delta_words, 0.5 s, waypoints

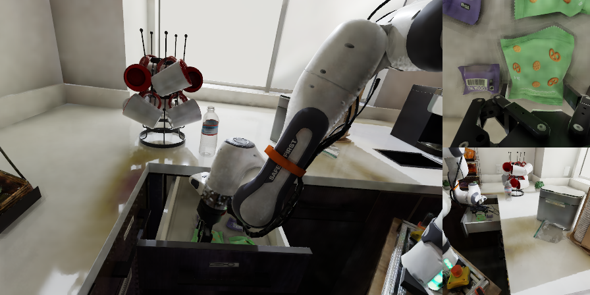R -8 522 466, -22 98 1, 3 1 -100, 89. Camera 369, 5 41 91, 99 -12 0

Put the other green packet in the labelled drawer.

R up 4 near 1 tipnear 1 close 1
